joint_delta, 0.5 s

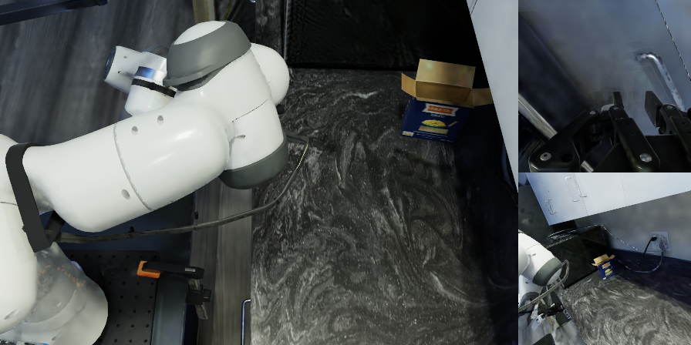R joints 17 76 52 -120 -133 91 87, 301 494 -69, 77 6 -63, -56 54 -63, 30. Camera 320 -312 981, 0 54 -84, 100 -1 0

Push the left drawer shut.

R505492498500507501495501
